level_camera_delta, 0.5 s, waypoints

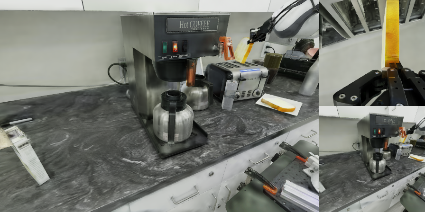R 488 107 891, -20 59 78, -98 -19 -10, 5. Camera 424, -1 48 88, 100 2 0

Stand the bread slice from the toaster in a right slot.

R512498521505482479495
